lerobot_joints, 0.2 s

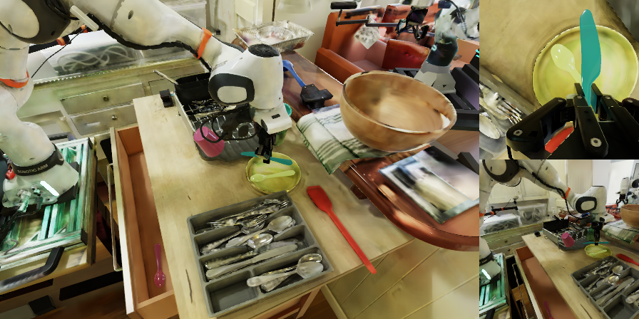R joints -15 35 -6 -91 6 132 20, 681 -249 93, 10 -1 -99, 70 71 6, 12. Camera 402 -756 655, 24 67 -70, 94 -34 0
{"j1.pos": -15.1, "j2.pos": 35.4, "j3.pos": -6.5, "j4.pos": -90.6, "j5.pos": 6.4, "j6.pos": 132.4, "j7.pos": 20.0, "grip.pos": 14}

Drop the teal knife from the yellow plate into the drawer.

{"j1.pos": -16.2, "j2.pos": 28.8, "j3.pos": -7.5, "j4.pos": -101.4, "j5.pos": 8.7, "j6.pos": 136.0, "j7.pos": 21.9, "grip.pos": 0}
